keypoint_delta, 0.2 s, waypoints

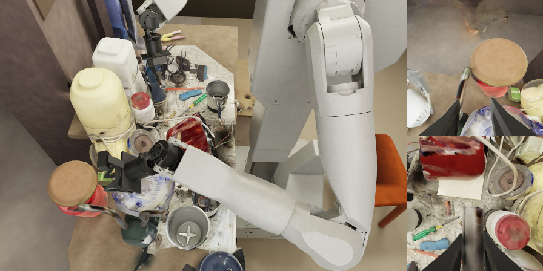R -165 877 827, 12 89 -44, -95 -3 -32, 24. L -262 797 360, -82 57 -9, -11 0 99, 36. Camera 1152, 0 84 54, 100 0 0

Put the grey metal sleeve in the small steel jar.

R516490448479501495526500506 L500500501500500503501500494
